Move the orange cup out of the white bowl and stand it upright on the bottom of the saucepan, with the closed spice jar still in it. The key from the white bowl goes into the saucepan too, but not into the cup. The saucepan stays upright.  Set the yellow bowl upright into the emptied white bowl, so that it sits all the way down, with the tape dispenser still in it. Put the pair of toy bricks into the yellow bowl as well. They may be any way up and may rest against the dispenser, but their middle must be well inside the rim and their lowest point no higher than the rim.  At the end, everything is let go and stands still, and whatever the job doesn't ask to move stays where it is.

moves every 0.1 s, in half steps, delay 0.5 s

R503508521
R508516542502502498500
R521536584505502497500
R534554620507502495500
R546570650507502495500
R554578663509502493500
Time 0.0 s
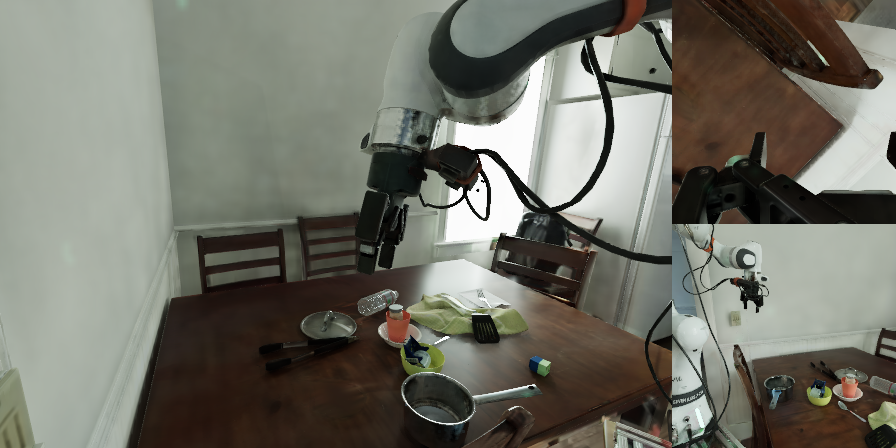C513 R518545360483597482460477411089e641468328

R558582667509502493500
R558580667509502493500
R558578664509502493500
R558576664509502493500
R556574665511500491500
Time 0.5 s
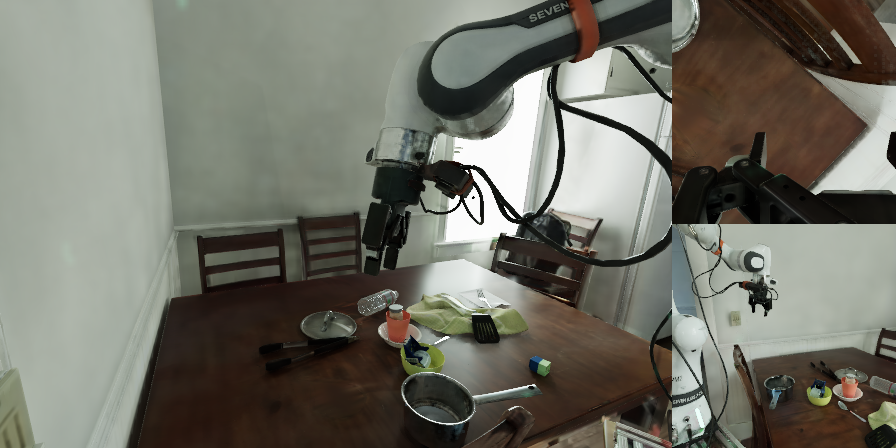C513 R524553379485598484456479412089e637467331

R554572667511500491500
R551572671509500491500
R551572673509500491500
R552572675510500489500
R552574677510500489500
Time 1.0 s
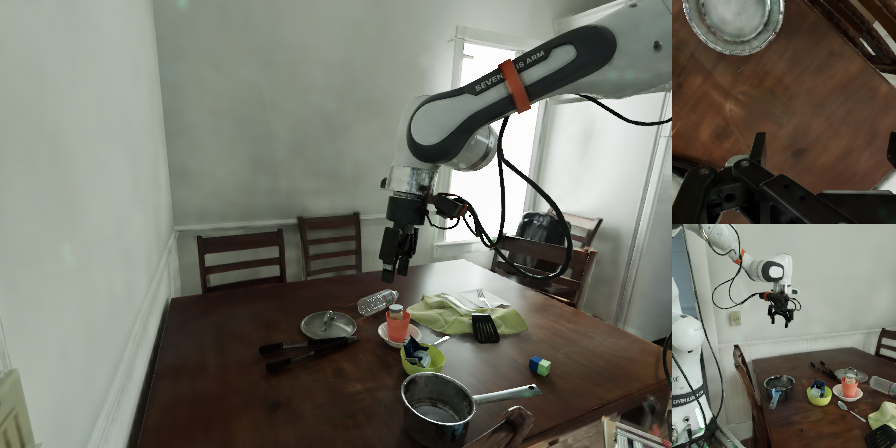C513 R535566406488599488453484413089e630467338

R550576677510500489500
R550580677508500489500
R549584674507500491500
R545588672507500493500
R541596667507500495500
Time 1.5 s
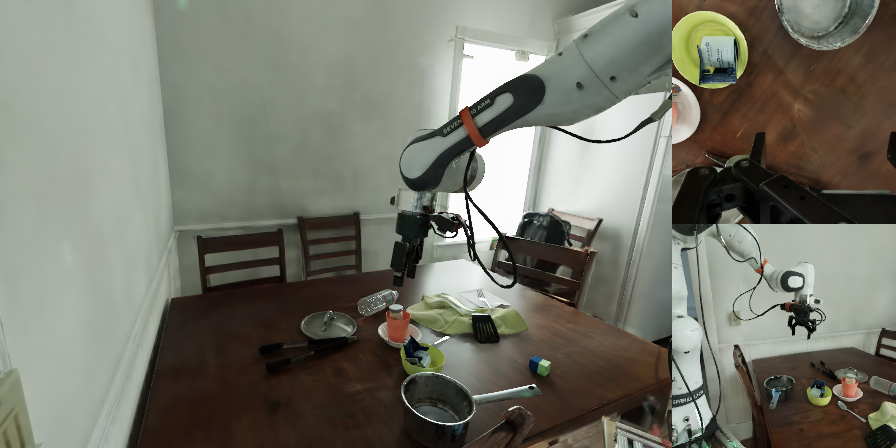C513 R546580434492599493450490414089e618470350

R538602663505500497500
R532604648505500497500
R528606633
R519586598
R511566566
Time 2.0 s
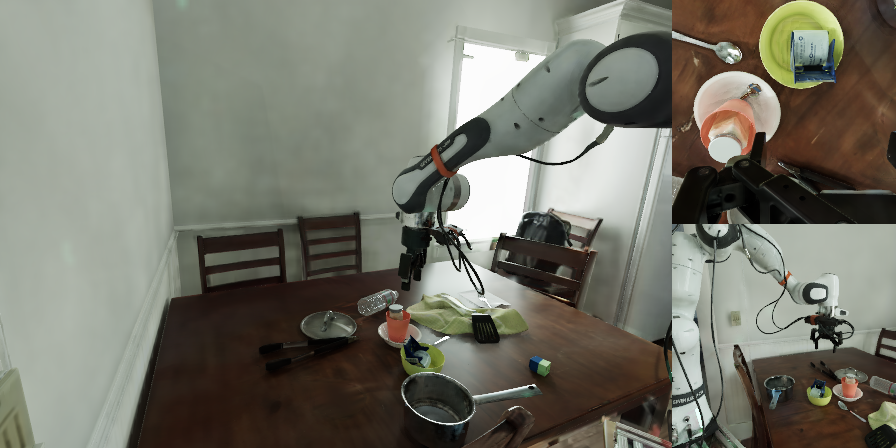C513 R557595463499600498448497415089e606478367

R498536540
R491512523
R488496514
R488492511501498506500
R491494509
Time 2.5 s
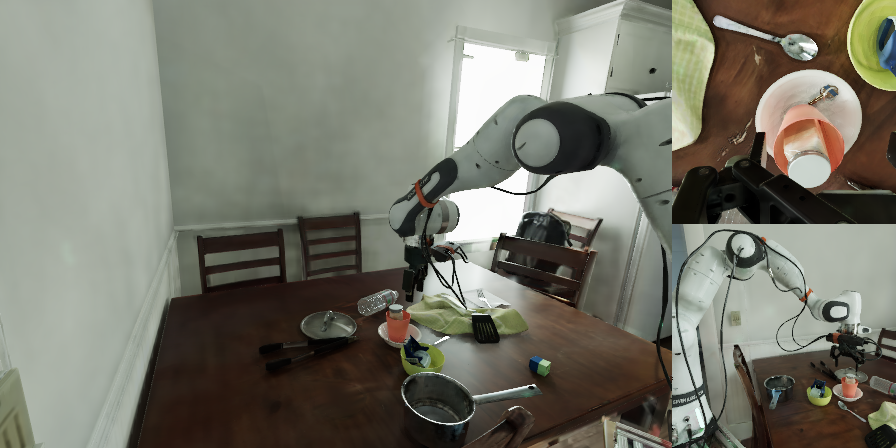C513 R566615486503600499447501415089e597493384

R493496505
R495498503
hold
hold
hold
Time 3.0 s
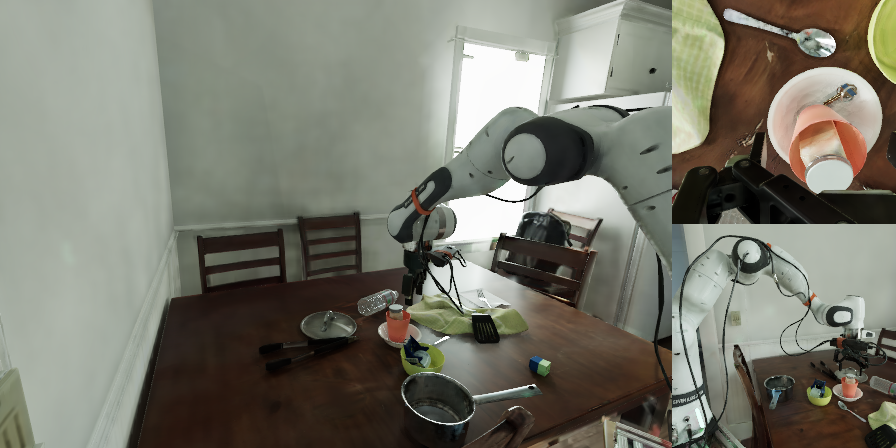C513 R566616488503600500447501415089e596496387

hold
R492518499
R488536498
R482558496
R483576494
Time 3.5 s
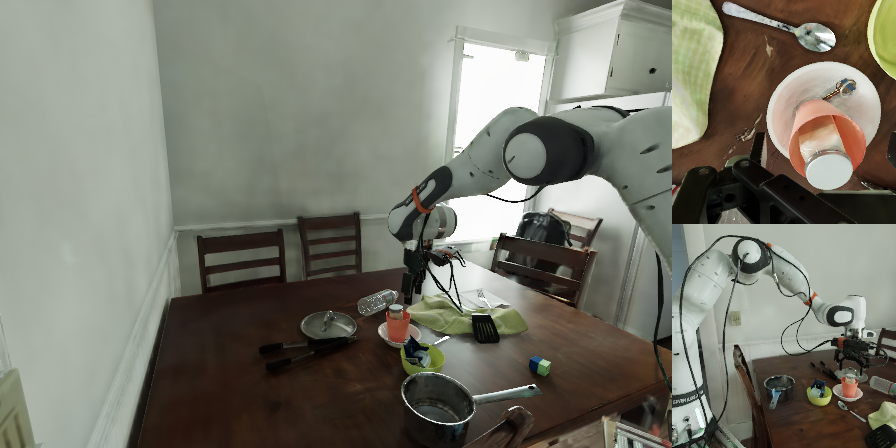C513 R565616489500600500448500415089e597497388

R489584494
R494582497
R494568501
R491554507
R480532515
